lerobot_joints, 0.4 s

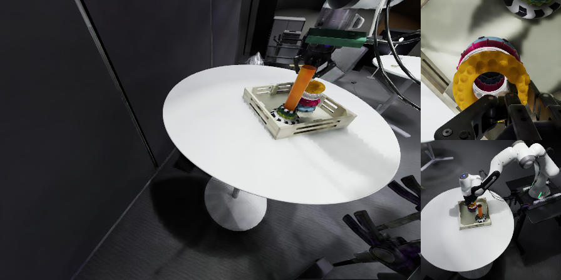R joints 7 42 -15 -93 14 132 38, 687 -64 101, 0 1 -100, 77 63 0, 18. Camera 344 496 350, 62 -30 -72, -42 -91 1
{"j1.pos": 7.4, "j2.pos": 41.5, "j3.pos": -15.0, "j4.pos": -92.6, "j5.pos": 14.4, "j6.pos": 131.7, "j7.pos": 37.9, "grip.pos": 20}

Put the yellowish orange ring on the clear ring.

{"j1.pos": 7.5, "j2.pos": 41.1, "j3.pos": -15.0, "j4.pos": -93.2, "j5.pos": 14.4, "j6.pos": 131.9, "j7.pos": 37.9, "grip.pos": 50}
